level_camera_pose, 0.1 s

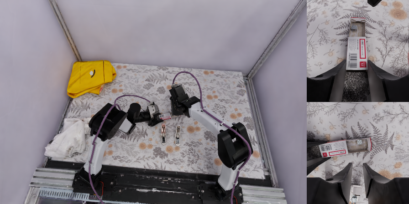R 143 894 481, -5 85 53, 99 -2 12, 22. L 60 970 481, 94 22 26, 26 1 -97, 37. Camera 987, 1 86 52, 100 -2 0
R536724370495585553599498512022 L515742370594522526526501403037

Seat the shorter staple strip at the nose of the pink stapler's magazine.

R535730373494593537598498522022 L515742370594522526526501403035
